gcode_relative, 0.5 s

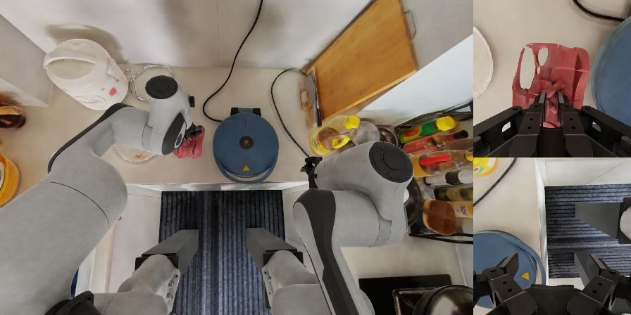R 322 -261 307, -2 2 -100, -100 4 2, 85. L 522 129 186, -1 0 -100, 1 -100 0, 13. Camera 270 -8 921, 22 -7 -97, -2 -100 6

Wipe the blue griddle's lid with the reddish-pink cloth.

T2 G91 G1 X-0.4 Y-71.3 Z-0.2 A-0.2 B-0.6 C-0.6 S0.0
